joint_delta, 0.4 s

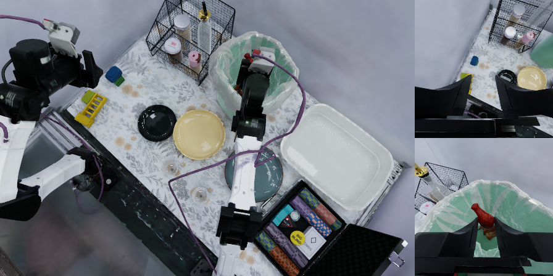R joints 32 139 132 -5 0 2, 595 67 236, 83 51 -23, 52 -85 -2, 39. L joints 24 56 72 -51 1 -1, 247 411 301, 75 33 -57, 40 -91 1, 59. Camera 188 -95 963, 18 16 -97, 66 -75 0

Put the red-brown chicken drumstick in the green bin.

R501495515517496495478 L500500500500500500501
